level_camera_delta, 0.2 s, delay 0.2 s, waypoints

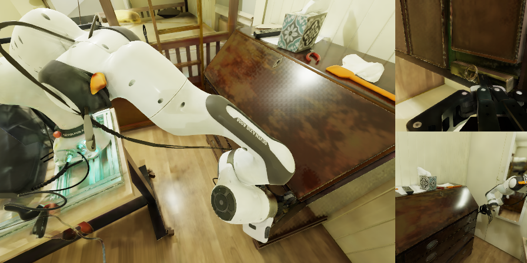R 263 593 194, 68 70 20, 67 -71 20, 0. Camera 667, -5 72 69, 100 8 0

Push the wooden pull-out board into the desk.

R512500507500500501500
